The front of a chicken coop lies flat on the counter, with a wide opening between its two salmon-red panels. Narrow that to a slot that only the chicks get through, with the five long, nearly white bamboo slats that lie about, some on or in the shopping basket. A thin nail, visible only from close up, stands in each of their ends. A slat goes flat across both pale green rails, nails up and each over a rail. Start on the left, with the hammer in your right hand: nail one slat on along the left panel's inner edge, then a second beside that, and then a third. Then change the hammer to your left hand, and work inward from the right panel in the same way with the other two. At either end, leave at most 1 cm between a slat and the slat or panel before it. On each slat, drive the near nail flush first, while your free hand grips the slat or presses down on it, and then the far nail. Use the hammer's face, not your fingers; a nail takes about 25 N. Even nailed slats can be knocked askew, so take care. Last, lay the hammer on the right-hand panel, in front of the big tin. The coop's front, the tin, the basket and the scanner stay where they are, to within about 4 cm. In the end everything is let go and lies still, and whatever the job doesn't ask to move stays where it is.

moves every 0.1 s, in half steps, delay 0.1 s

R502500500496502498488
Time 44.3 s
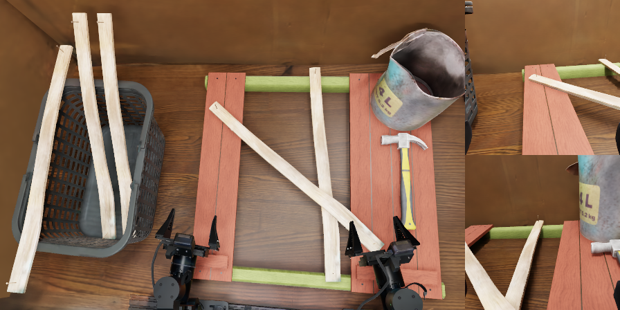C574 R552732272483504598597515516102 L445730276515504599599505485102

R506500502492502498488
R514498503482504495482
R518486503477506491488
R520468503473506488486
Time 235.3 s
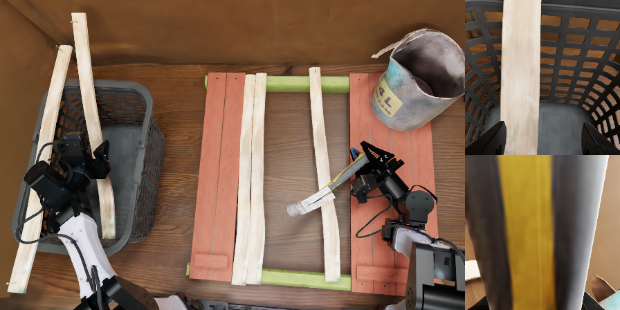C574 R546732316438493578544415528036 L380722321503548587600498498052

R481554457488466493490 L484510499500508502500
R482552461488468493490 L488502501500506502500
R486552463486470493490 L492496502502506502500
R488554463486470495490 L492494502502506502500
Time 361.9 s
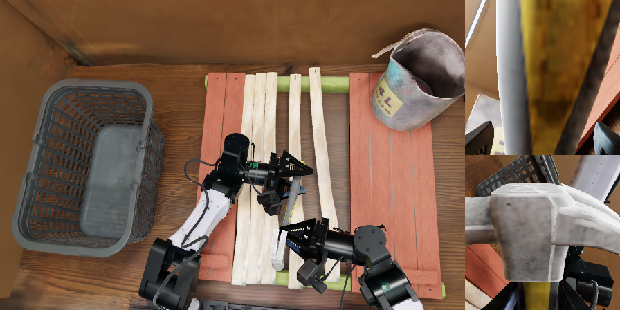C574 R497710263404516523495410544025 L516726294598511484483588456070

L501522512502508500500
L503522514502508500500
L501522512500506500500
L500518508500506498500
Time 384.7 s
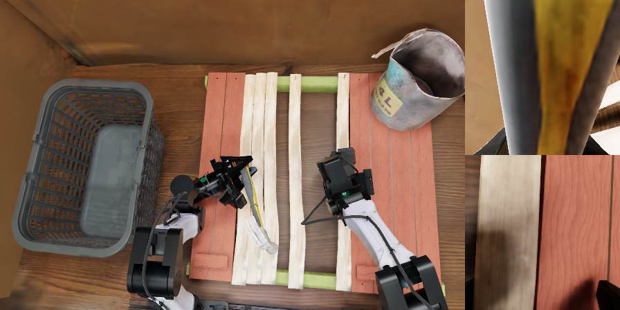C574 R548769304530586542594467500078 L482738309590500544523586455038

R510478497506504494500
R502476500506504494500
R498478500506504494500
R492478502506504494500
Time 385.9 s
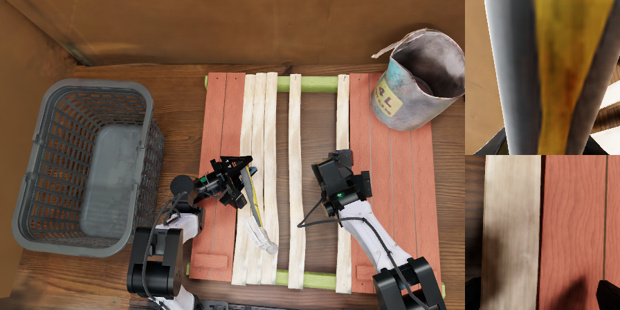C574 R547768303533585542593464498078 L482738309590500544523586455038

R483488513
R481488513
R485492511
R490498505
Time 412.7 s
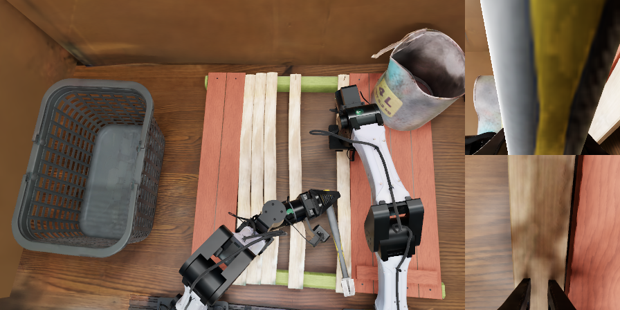C574 R543767327500600505600501495012 L536751289594509534491600498038

R506514500 L504500500478498493490
R506514500 L506500498488500497490
R506514500 L506500498494502498490
R506514500 L506500498
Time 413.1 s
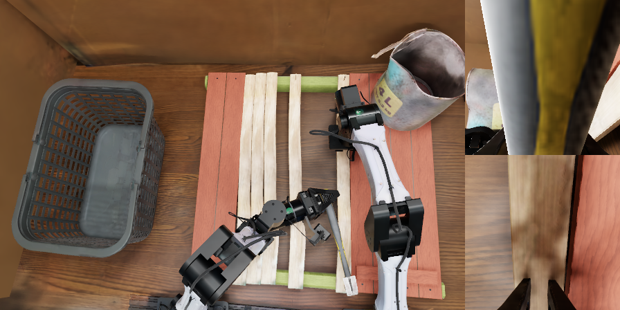C574 R543767327500600505600501495012 L536751289593509535494599489038

R506514500 L506500496
R506514500 L506498496
R506514500 L506498498
R506514500 L506494498
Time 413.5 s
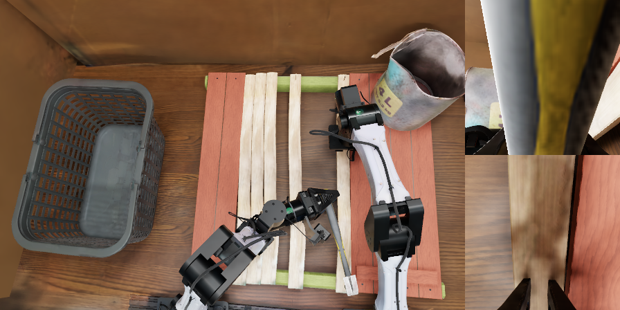C574 R543767327500600505600501495012 L536752289593510535494599487038

R506514500 L506494498
R506514500 L504494498
R506514500 L504494500
R506514500 L504494500
R506514500 L502496500
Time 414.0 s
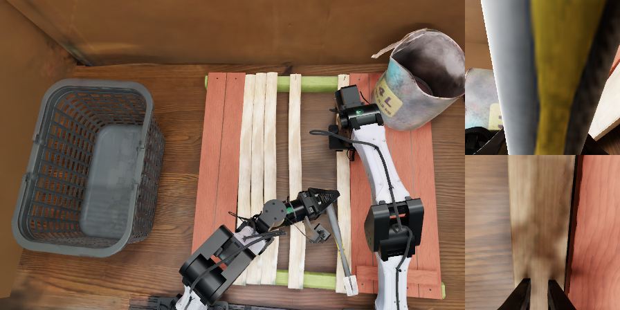C574 R543767327500600505600501495012 L536751289593510534494599488038

R506514500
R506514500
R506506500
R506498500
R512482493
R515466487498500500500
R532454468494498500500
R545442455492498500500
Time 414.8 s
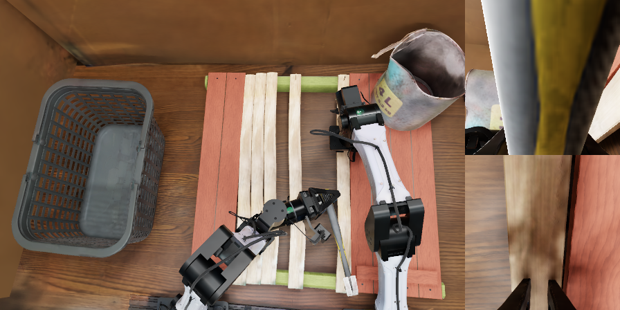C574 R545767324500600500600500495012 L536751289594510534494599488038

R536440470
R538440462502496502500
R539448448498494502500
R548454435494494502500
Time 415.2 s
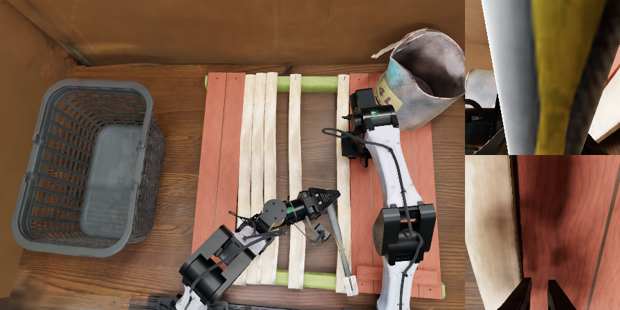C574 R553763316501600494600499495012 L536751289594510534494599488038

R537458454498494502500
R533460452498494502500
R531462442496492502500
R540462428492494502500
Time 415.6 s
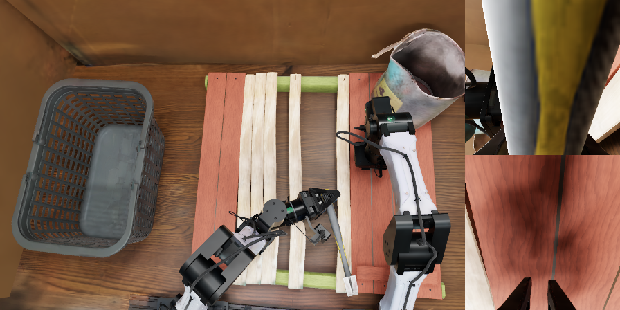C574 R560762307501599486600499496012 L536751289594510534494599488038

R529462450498494502500
R521464447496494502500
R516470435494492502500
R519470419490492503500
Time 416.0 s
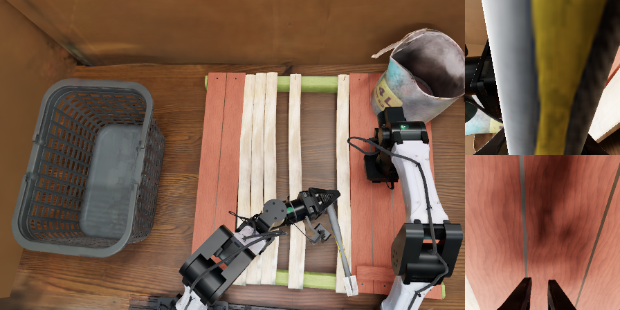C574 R564760296500598478600500497012 L536751289594510534494599488038

R515470445496494502500
R509472443496494500500
R502478432492494500500
R501478420488494501500
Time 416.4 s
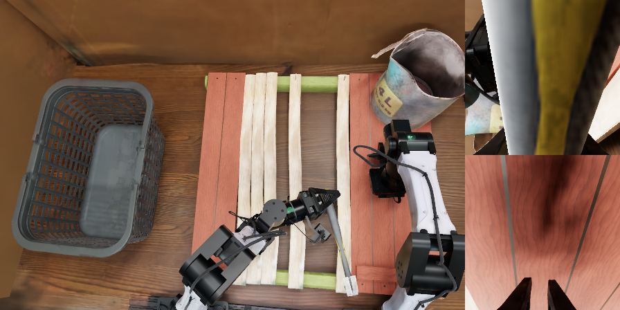C574 R566759285499595470600501499012 L536751289594510534494599488038

R502478438494496500500
R503478448496496500500
R503480452496496498500
R503482456498496498500
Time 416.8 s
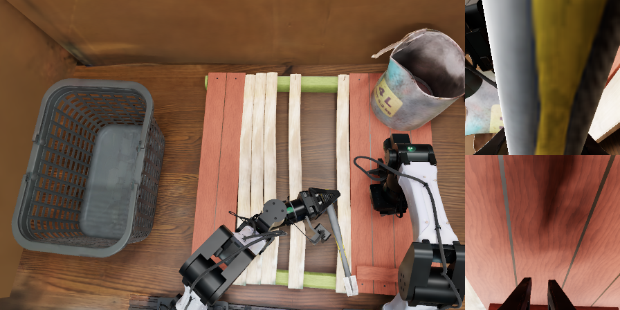C574 R565758275499593463600501500012 L536751289594510534494599488038

R504482462500496498500
R502482468500496500500
R502482474
R503484478502496500500
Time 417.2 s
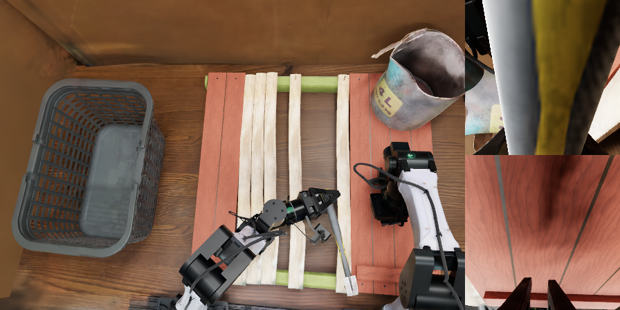C574 R565758269499591460600501501012 L536751289594510534494599488038

R503484478502498500500
R503484478500498500500
R503484478
R503484482
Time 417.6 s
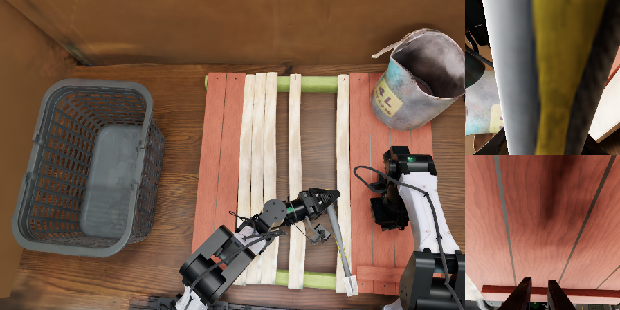C574 R565758266499590457600502501012 L536751289594510534494599488038

R503484488
R504484494
R502486494
R504486494
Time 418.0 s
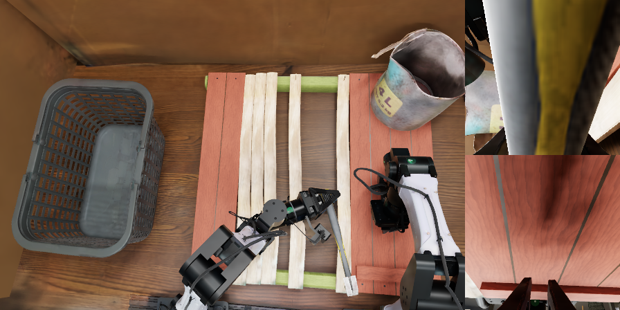C574 R565757265499590457600502501012 L536751289594510534494599488038

R502488496
R502492498
hold
hold
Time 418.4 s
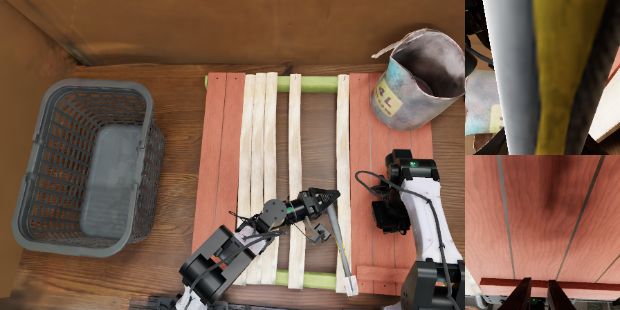C574 R566756265499591459600501502012 L536751289594510534494599488038

hold
R500498504504500500500 L492496502496498498490
R498498508508500500500 L482494505494496494490
R497494520518500499500 L463486510485492489490
R494492532528500500500 L441480516475486483490
R492490541536500502500 L425472520467484480490
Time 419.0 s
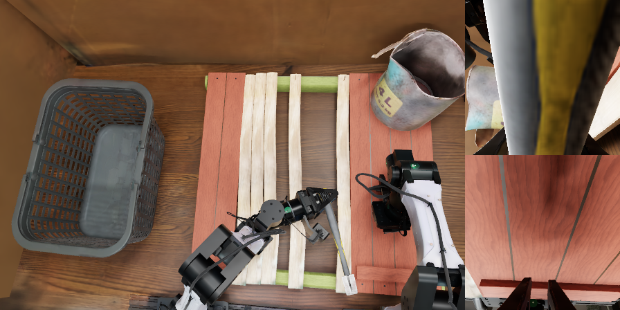C574 R566755267500594467600501502012 L532752291592509537497599483038

R488488543540500502500 L419454521464484472490
R490490533530500502500 L439446514472488474490
R486490533530500502500 L438450510470488474490
R484492539534500504500 L432456508468488472490
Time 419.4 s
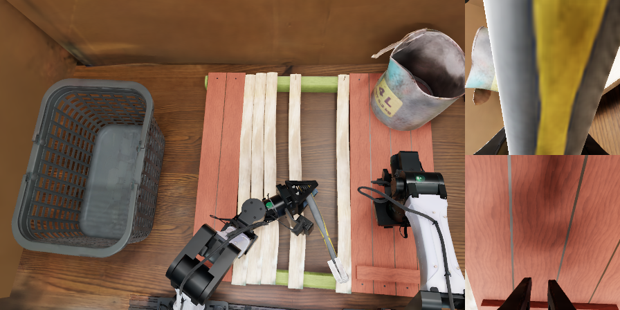C574 R566753273501599486600499502012 L521747295589506545509595469038

R484492533528500504500 L440462508473490476490
R482488535530500506500 L437460514470488474490
R478490541536500506500 L433458516470486474490
R480492533528500506500 L445464511477488477490
